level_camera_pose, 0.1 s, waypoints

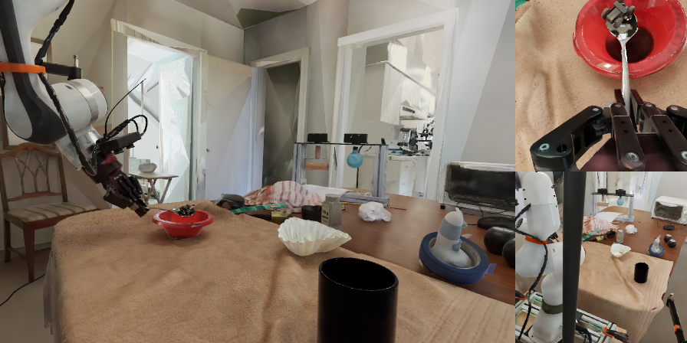R -288 174 680, 60 78 18, 4 20 -98, 13. Camera 239, 0 9 100, 100 -4 0
R428543420560578518504520402013

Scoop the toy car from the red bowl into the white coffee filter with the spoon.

R429541418564575518505520402000
